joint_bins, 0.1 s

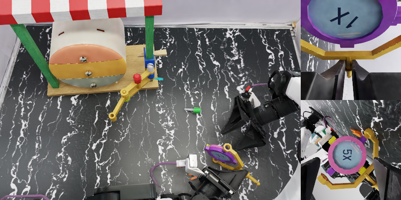R joints -10 116 75 -78 -46 -10, 255 -234 86, -20 76 -62, -28 -65 -70, 89. L joints -83 139 66 72 -42 -90, 153 -247 74, 77 -64 0, 0 -1 100, 11. Camera -7 10 853, 44 1 -90, 3 -100 0

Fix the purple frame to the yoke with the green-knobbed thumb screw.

129 124 123 144 120 116 255 128 128 128 128 128 128 0
